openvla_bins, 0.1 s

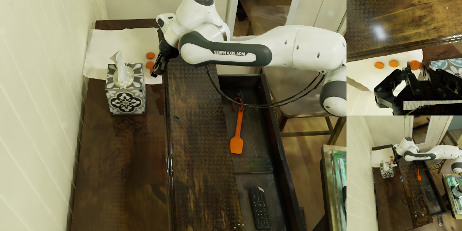R -63 -158 1313, -42 50 76, -14 79 -60, 31. Camera 1374, 0 -61 -79

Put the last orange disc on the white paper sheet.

127 127 130 128 128 128 0
